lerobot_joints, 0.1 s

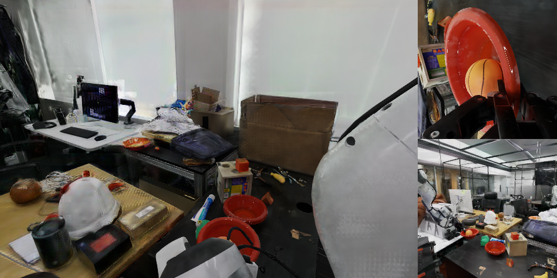R joints 71 71 -27 -83 -25 119 47, 509 318 122, 35 -74 -57, -23 52 -82, 16. Camera 244 584 604, 71 -61 -35, -65 -76 1
{"j1.pos": 70.8, "j2.pos": 71.5, "j3.pos": -27.2, "j4.pos": -82.7, "j5.pos": -25.1, "j6.pos": 119.3, "j7.pos": 47.0, "grip.pos": 18}

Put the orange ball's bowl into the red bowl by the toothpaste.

{"j1.pos": 70.6, "j2.pos": 71.0, "j3.pos": -26.7, "j4.pos": -83.4, "j5.pos": -25.8, "j6.pos": 119.6, "j7.pos": 46.6, "grip.pos": 19}
